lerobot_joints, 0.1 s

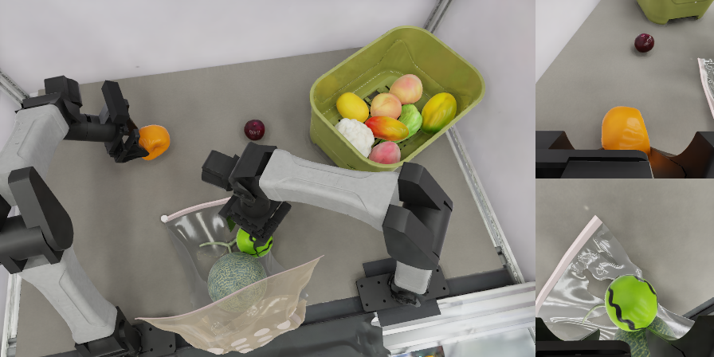R joints 54 110 87 -68 -6 99, 162 25 93, -8 5 -100, -70 -71 3, 63. L joints 4 122 97 -54 47 75, 441 237 72, 16 -72 -67, -97 -24 2, 55. Camera -10 10 826, 37 -8 -92, -19 -98 1
{"right_j1.pos": 54.5, "right_j2.pos": 109.6, "right_j3.pos": 87.1, "right_j4.pos": -68.1, "right_j5.pos": -5.5, "right_j6.pos": 99.4, "right_grip.pos": 86, "left_j1.pos": 3.8, "left_j2.pos": 122.4, "left_j3.pos": 96.6, "left_j4.pos": -54.1, "left_j5.pos": 46.8, "left_j6.pos": 74.9, "left_grip.pos": 74}

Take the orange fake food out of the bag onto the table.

{"right_j1.pos": 54.5, "right_j2.pos": 109.6, "right_j3.pos": 87.1, "right_j4.pos": -68.1, "right_j5.pos": -5.5, "right_j6.pos": 99.4, "right_grip.pos": 86, "left_j1.pos": 3.9, "left_j2.pos": 123.5, "left_j3.pos": 95.0, "left_j4.pos": -50.9, "left_j5.pos": 46.7, "left_j6.pos": 74.5, "left_grip.pos": 21}
